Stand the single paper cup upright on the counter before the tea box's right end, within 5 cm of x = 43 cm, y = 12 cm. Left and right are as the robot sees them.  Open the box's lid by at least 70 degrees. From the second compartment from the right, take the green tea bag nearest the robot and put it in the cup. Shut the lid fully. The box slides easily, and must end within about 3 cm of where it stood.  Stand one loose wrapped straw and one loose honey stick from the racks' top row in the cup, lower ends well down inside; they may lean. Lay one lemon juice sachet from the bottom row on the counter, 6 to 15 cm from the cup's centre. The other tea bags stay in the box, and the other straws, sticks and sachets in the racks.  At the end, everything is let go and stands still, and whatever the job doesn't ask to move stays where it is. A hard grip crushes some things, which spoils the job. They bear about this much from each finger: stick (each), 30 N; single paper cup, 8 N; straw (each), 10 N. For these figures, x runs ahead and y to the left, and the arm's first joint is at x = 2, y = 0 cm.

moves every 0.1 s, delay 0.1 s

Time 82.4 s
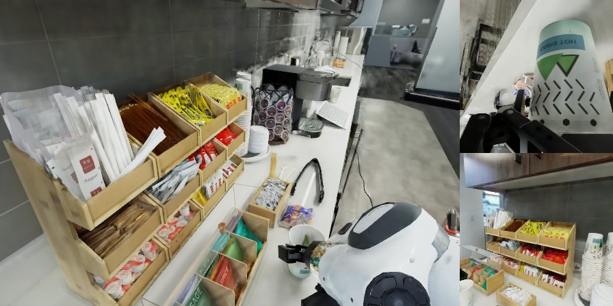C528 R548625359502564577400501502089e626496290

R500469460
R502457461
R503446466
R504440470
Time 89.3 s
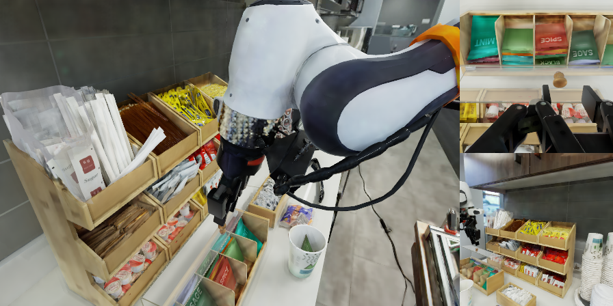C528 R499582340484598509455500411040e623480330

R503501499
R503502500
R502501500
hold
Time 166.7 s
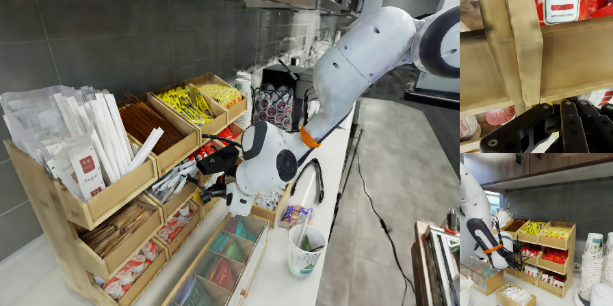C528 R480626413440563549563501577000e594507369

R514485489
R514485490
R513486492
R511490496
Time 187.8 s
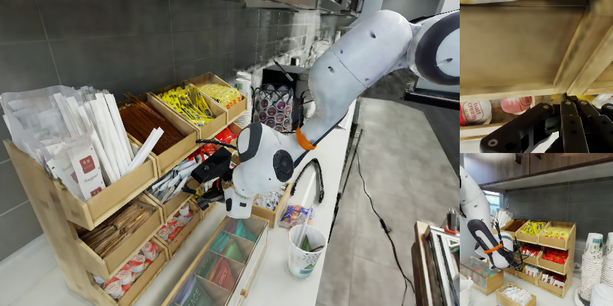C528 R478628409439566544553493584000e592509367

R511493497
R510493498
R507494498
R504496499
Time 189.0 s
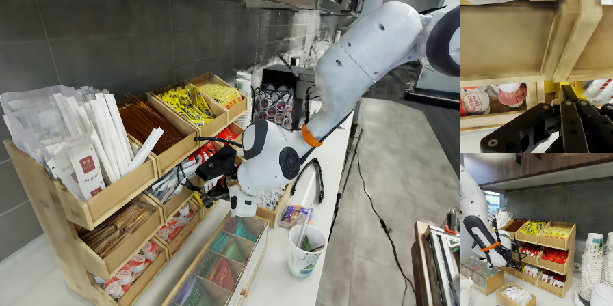C528 R481626408440566545554493584000e594506366

R498502500
R498502500
R498502500
R498502500
R498502500
R498502501
R498501501
R497500501
R497500501
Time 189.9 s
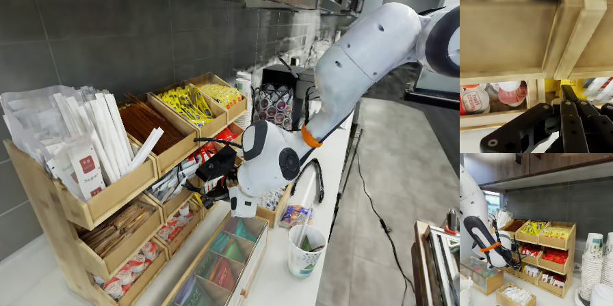C528 R481626408440566545554493584000e594506366

R498500500
hold
hold
hold
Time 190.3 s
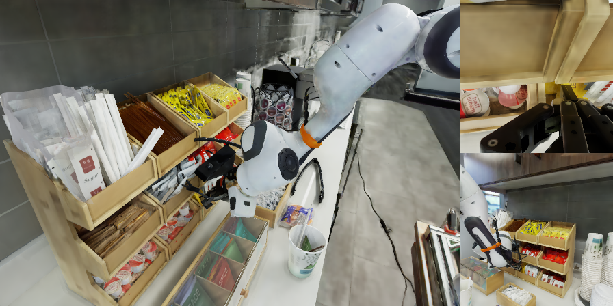C528 R480626408440566545555493584000e594506366

hold
R503499506
R505498511
R506497515
R506498513
R505500512
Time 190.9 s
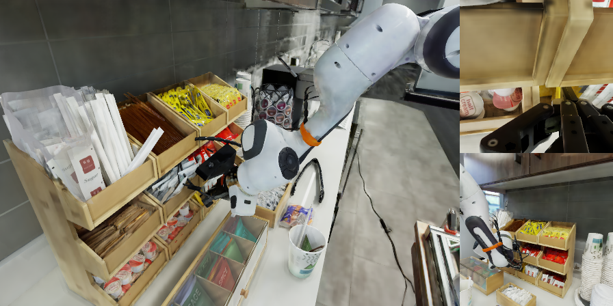C528 R481626411439565546554492584000e594506366

R503502510
R502503507
R500505505
R498506504
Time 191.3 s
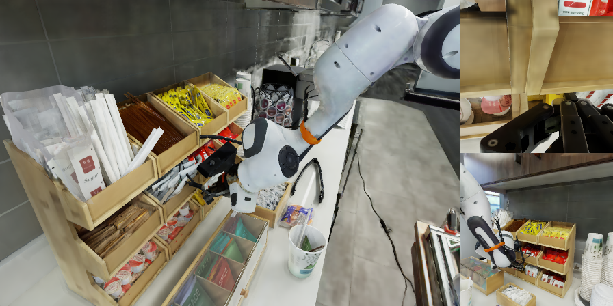C528 R481626413440565547555491583000e594507367

R497507504
R497507504
R498505503
R500504502
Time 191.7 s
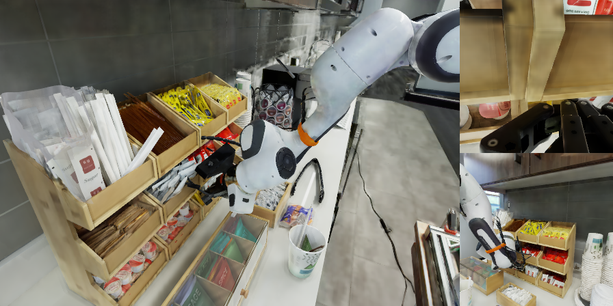C528 R480627414439564547555491583000e593508368

R502502502
R502502501
R503501501
R503501501
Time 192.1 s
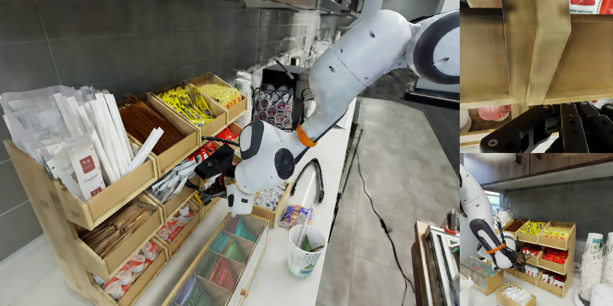C528 R479628414439564547555492583000e592509368

R503501502
R502501502
hold
hold
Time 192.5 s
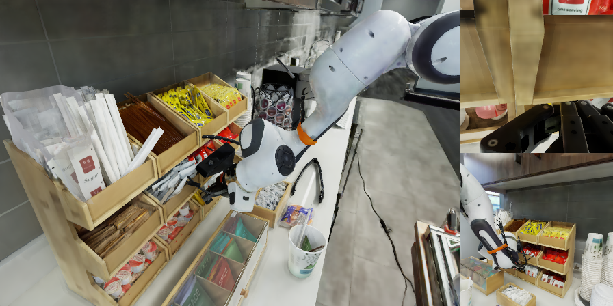C528 R480628415440566545555493583000e593509369

R499500498
R499500498
hold
hold
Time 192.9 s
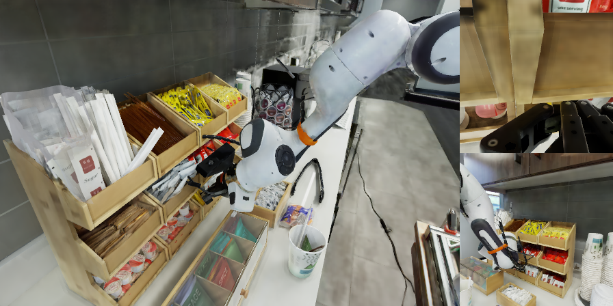C528 R480628415440566545554493584000e593509369

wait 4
R499500500
R498500499
R497501498
R497501498
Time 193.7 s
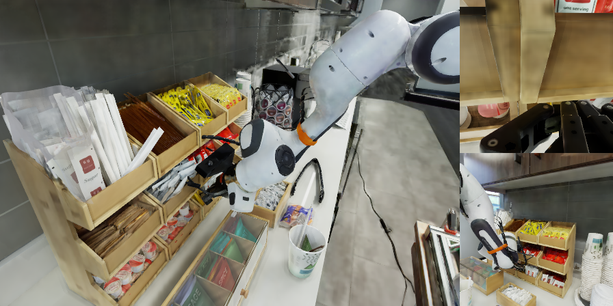C528 R480628414439566544554493584000e593509369

R497502498
R497502498
R497502498
R496501497
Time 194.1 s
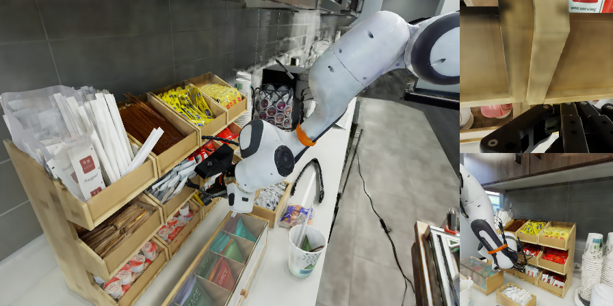C528 R479628414439566544554493584000e592510369

R497501498
R498501498
R498501499
hold
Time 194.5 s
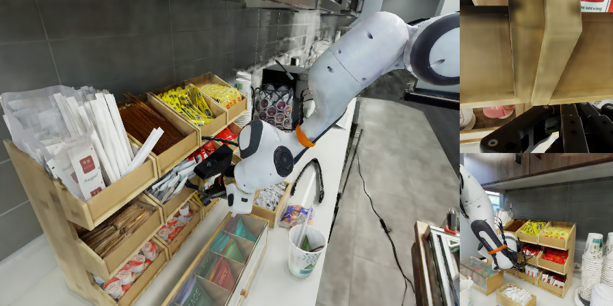C528 R479628413439566544553493584000e592510369

hold
hold
hold
hold
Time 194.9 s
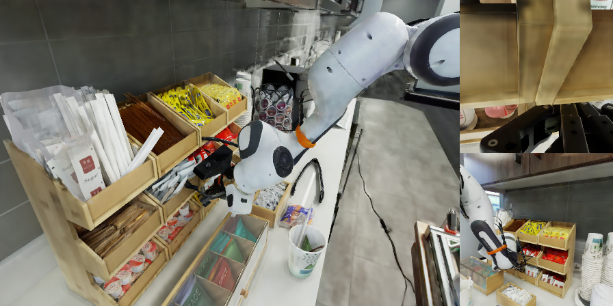C528 R478629413439566544554493584000e592510369

R500499502
R500499503
R501499502
R501499502
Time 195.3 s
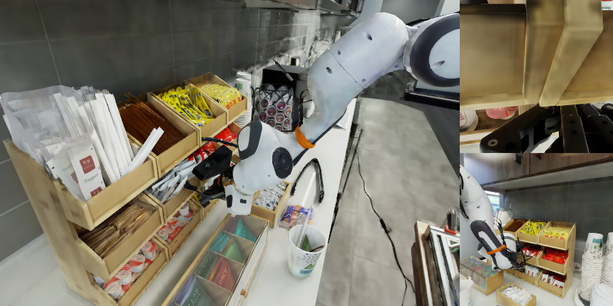C528 R478629413440566544554493584000e592510369

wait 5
R505494496
R510490492
R510490492
R510490492
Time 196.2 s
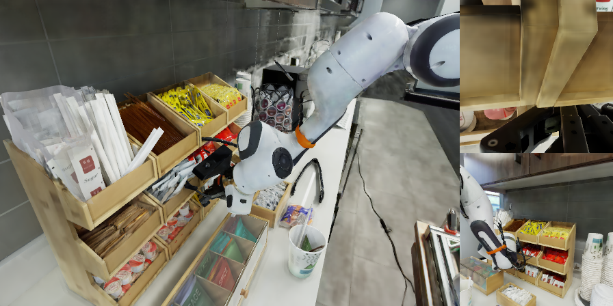C528 R478628413440566545554493584000e592510368

R510491494
R510493495
R508495496
R506496497
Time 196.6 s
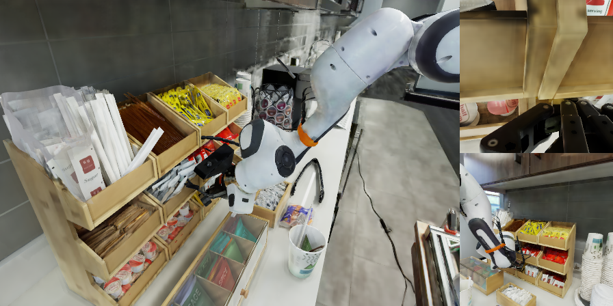C528 R480627412440566545554492584000e593508368

R503498498
hold
hold
R497501500
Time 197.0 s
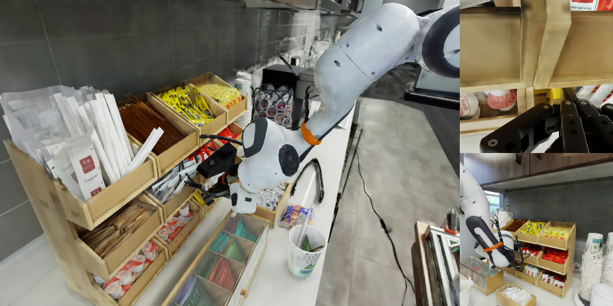C528 R481626411440566545555493583000e594506367

R497501500
R497501500
R497501500
R497501500
R498501501
R498501501
R498501501
R498501501
R498501501
R498502501
R499502501
R499503500
R499503500
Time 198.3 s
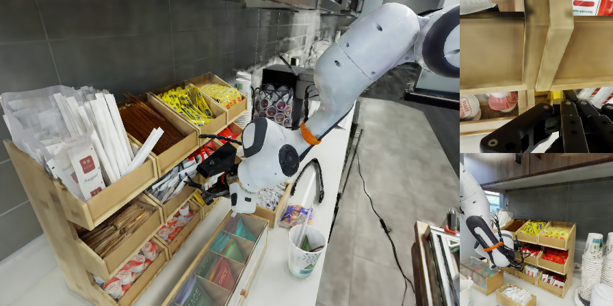C528 R481625411440566545554493584000e594506367

R499502500
hold
hold
hold
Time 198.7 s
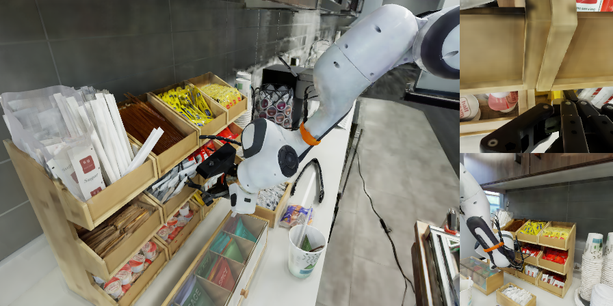C528 R481626411440566545554493584000e594507367

hold
hold
R502500502500499500538
R503501503500499500538
R503500503500500500535
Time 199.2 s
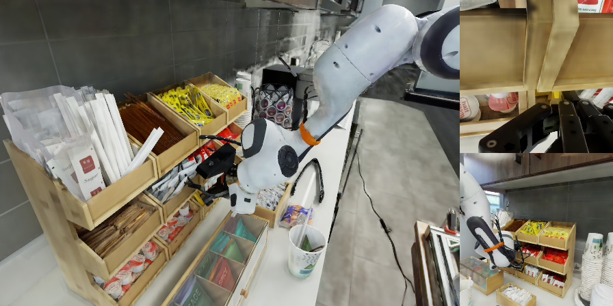C528 R481626411439566545554492584008e594507367

R502500503500500500526
R501500501499500500517
R501500501499500500508
R502500502
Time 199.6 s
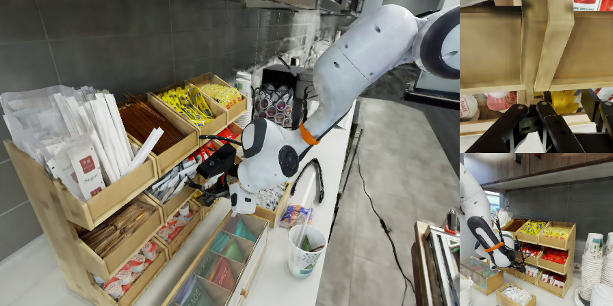C528 R481626412439565545554492584039e594507367

R502500502
R502500502
hold
hold
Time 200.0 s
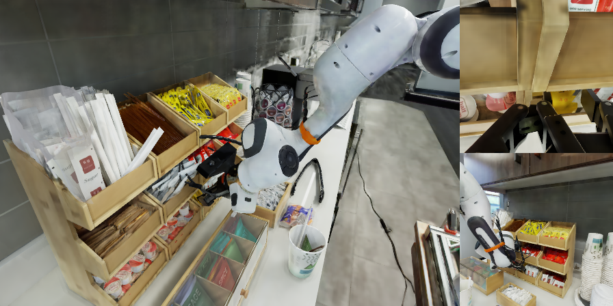C528 R481626412439565545554493584039e594507368

hold
hold
R499500498
R499500497
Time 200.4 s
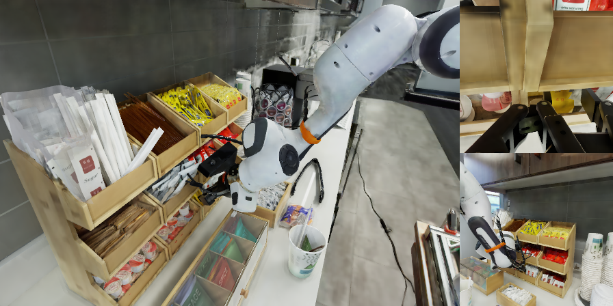C528 R482626413439566545554493584039e594507368

R499500497
R499500498
hold
hold
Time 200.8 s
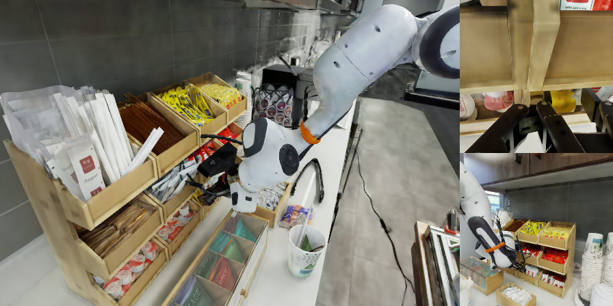C528 R481626412439566544554493584039e594507368

hold
R501501500501500500462
R503502500501500500462
R502504501501500500465
R500506502500500500475
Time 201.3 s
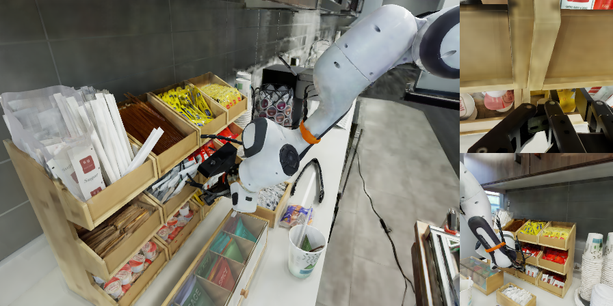C528 R481626412439566544553493584021e594507368

R498507503500501500484
R496508505500501500494
R495507505
R495507506
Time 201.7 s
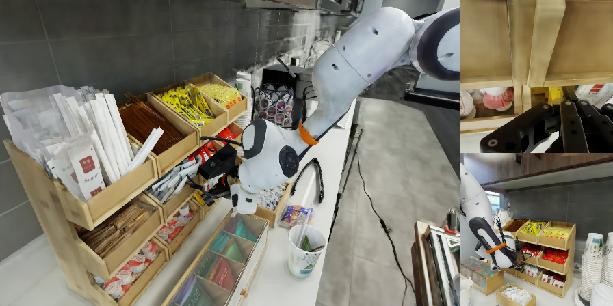C528 R481628412439566544553493584000e593508368

R496506506
R497505505
R498503505
R499502504
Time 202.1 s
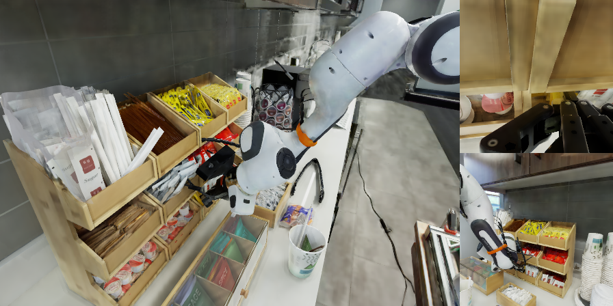C528 R480629413439566544553493584000e592509369

R499502504
R500502503
R500502503
R501501503
R501501502
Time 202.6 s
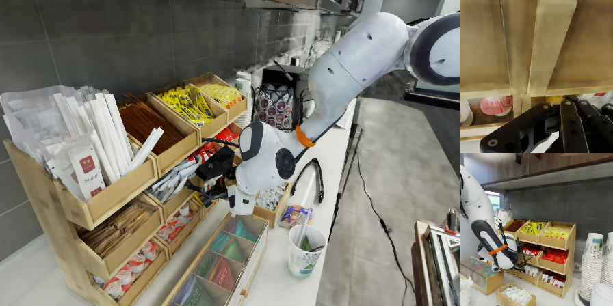C528 R480629414439566544554493584000e592510369

hold
hold
hold
hold
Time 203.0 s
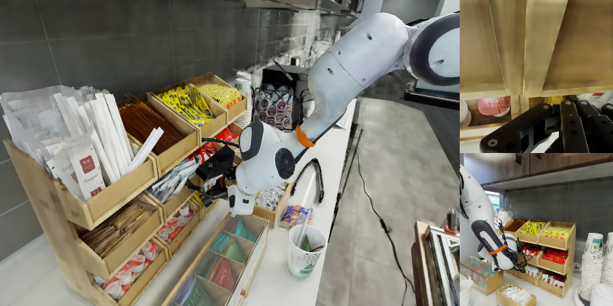C528 R480630414439566544554493584000e592510369

R499499500500501500500
R497498499499501501500
R497498498498502502500
R496499498497503502500
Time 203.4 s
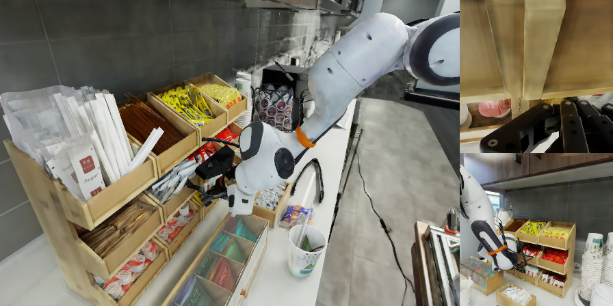C528 R480629414440566545555494583000e592510369

R496500497497504503500
R496500496496504503500
R496500497496504503500
R496499498497504504500
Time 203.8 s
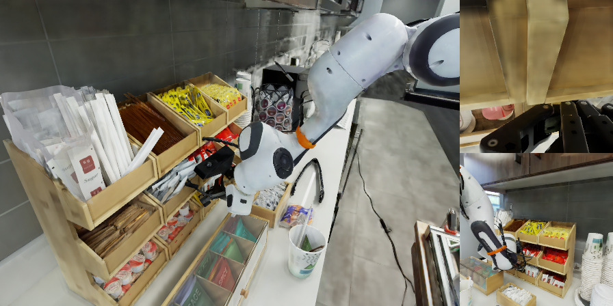C528 R479629413440566545557496582000e592510369

R496499499497503503500
R497499499498503503500
R497498500499502502500
R497498500499502502500
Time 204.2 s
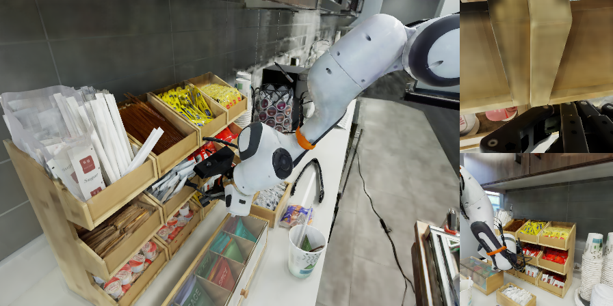C528 R479630413440567544558499581000e592511370

R498498501
R498498501
hold
hold
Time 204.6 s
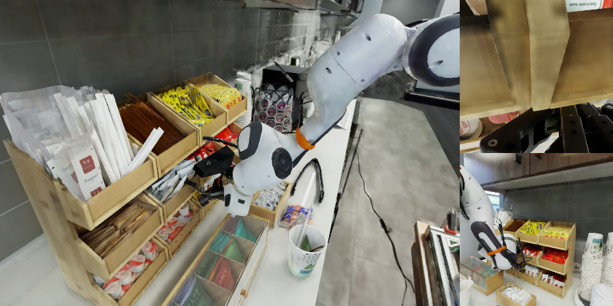C528 R478629413440566544559501580000e592511370

hold
hold
hold
hold
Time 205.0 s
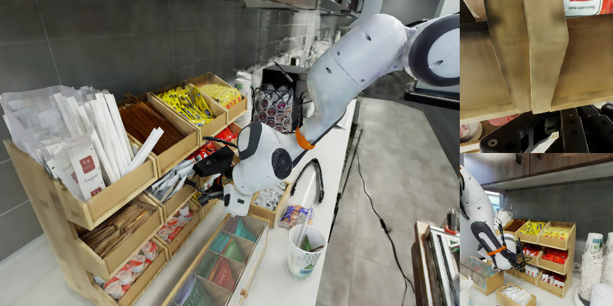C528 R478629413440566545560500580000e592511370

R505496496
R510491493
R510491493
R510491494
R510491495
R510492496
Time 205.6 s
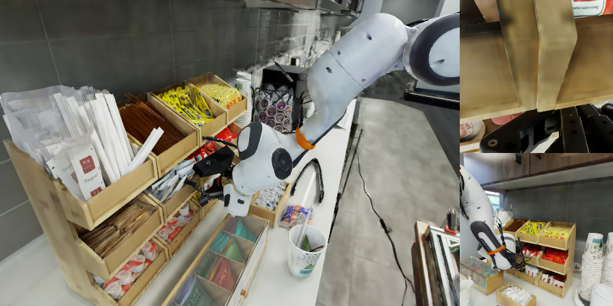C528 R478629412439566544560501580000e592510369

R510492496
R511493496
R510494496
R507495497
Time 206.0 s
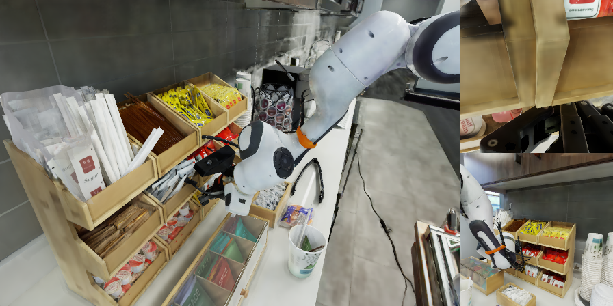C528 R479628412439566545560501580000e593509369

R504497498
hold
hold
R498502500
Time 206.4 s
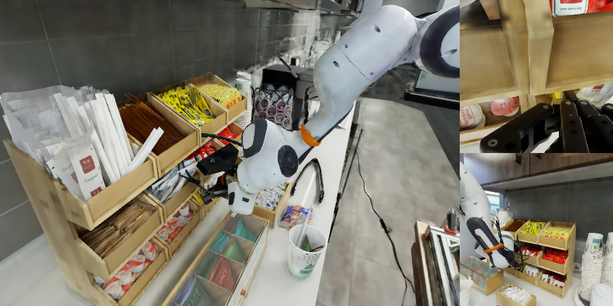C528 R481626411440566545560500580000e594507368

R498502500
R497502500
R497502500
R497502500
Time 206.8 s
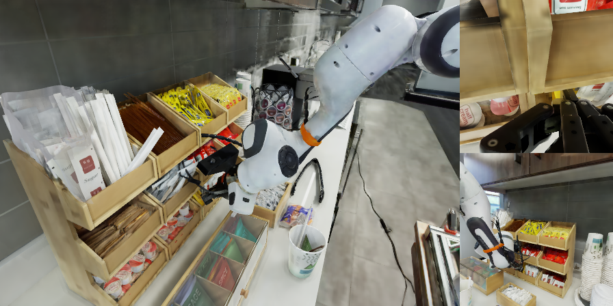C528 R481626411440566545560500580000e594507368

R497502500
R498502500
R498502501
R498502501
R498502501
R498502501
R498501501
R498501501
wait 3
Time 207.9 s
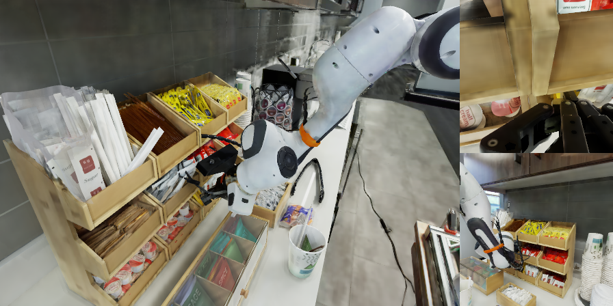C528 R480627411440566545560500580000e594507368

hold
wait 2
R502499502501493499500
R503498504502486498500
R504498504501488498500
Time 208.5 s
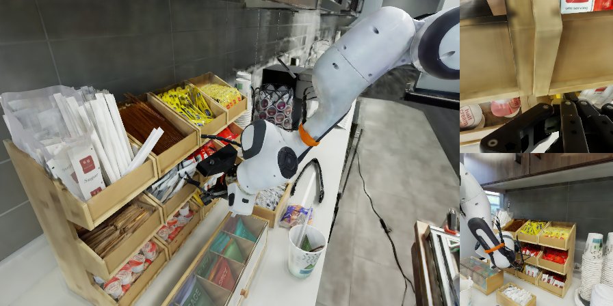C528 R480627411438565544557498582000e594508369

R505498506500486497500
R505499505500484497500
R503499503499486498500
R503500502498492498539
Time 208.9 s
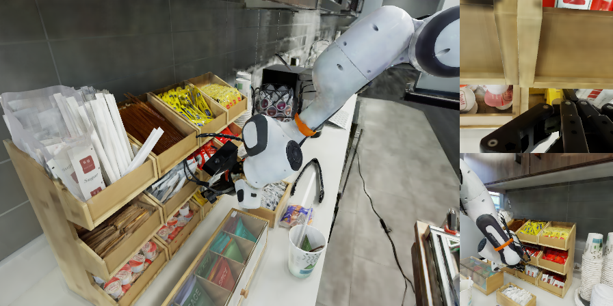C528 R481626413434565537544494590000e595508372

R501501500497496499539
R500501495497497499536e504503510
R499500496498498500527
R501500499498499499517
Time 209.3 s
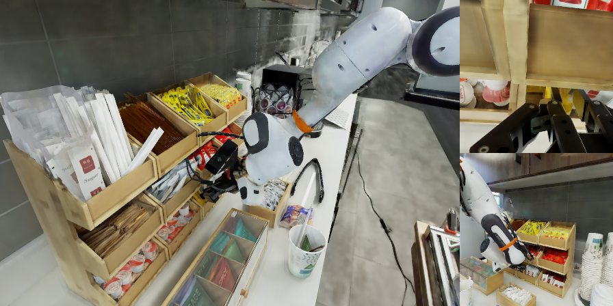C528 R481626413432566534540495591026e596509375

R503500503499499499509
R503500504
hold
R499500497
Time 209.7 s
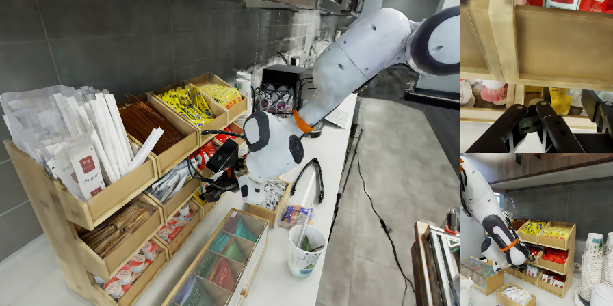C528 R482626414433566533540495592040e597509377

R498500495
R498500495
R499500497
hold
